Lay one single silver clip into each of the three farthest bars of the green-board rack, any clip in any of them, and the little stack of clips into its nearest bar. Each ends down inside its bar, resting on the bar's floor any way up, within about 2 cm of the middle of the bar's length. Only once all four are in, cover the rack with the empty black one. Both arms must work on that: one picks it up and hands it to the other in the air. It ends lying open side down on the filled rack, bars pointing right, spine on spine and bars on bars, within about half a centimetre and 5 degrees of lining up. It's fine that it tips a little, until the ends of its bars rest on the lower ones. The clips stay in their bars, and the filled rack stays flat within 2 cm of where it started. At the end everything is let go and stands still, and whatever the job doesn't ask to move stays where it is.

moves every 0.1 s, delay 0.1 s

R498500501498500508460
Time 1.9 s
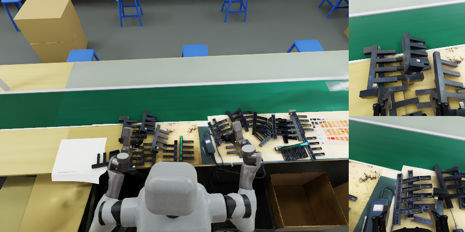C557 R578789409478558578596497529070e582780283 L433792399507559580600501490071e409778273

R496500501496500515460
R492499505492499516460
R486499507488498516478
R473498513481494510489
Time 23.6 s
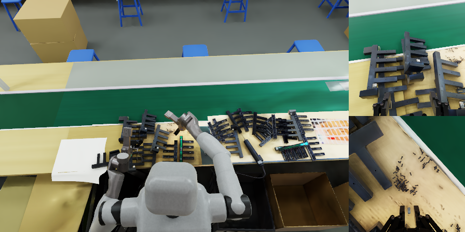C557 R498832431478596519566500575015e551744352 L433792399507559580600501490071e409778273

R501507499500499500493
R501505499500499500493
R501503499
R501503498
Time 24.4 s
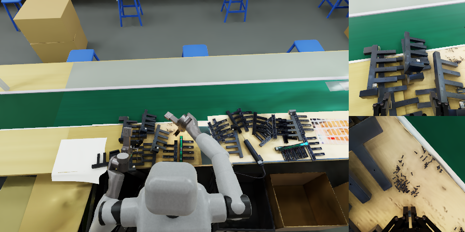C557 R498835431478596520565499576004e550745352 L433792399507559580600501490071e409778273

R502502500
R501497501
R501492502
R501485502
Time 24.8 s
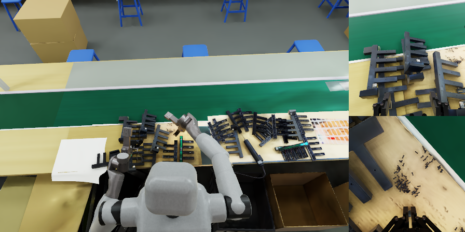C557 R498834431478596519565500576004e551745352 L433792399507559580600501490071e409778273

R500479503
R504481495501497501496
R508484485501493501496
R517493470500488500496
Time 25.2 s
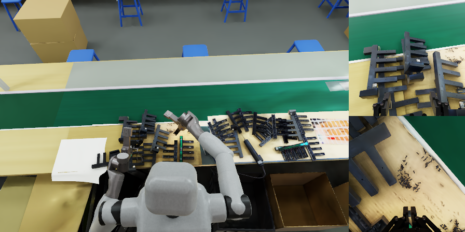C557 R498828429477596518563500578004e558744352 L433792399507559580600501490071e409778273

R521499458500484500496
R527502449500482499496
R528501445500480499496
R528501444500480499496
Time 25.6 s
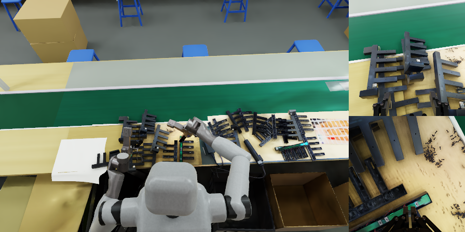C557 R506827411473596512543500590004e579744347 L433792399507559580600501490071e409778273

R528501444500480499496
R524501452500483500496
R521501462500486500496
R515504475501491499496
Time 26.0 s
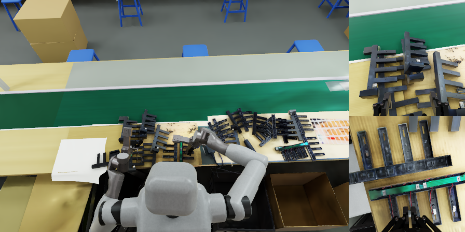C557 R516827389471596505518501598004e596741340 L433792399507559580600501490071e409778273

R510508483501494499496
R504508491500497500496
R503508496
R501504500
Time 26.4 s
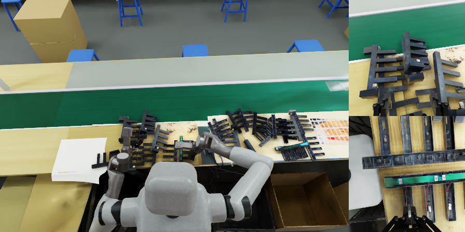C557 R519830383471596503511500599004e600739337 L433792399507559580600501490071e409778273

hold
hold
hold
hold
R500499500500499500514 L508500497500505500460
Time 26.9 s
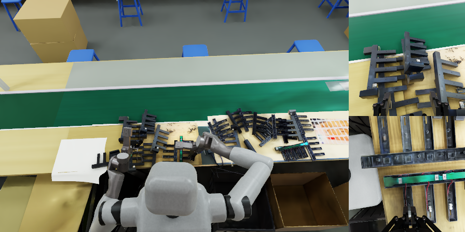C557 R519831383471596503511500599004e600740337 L433792399507559580600501490071e408778273

R500499500500499500509 L516500494500511500460
R500498501500500500505 L527501489499519501473
L535501486498524501491
R500491500 L541502483496527502500e453465516
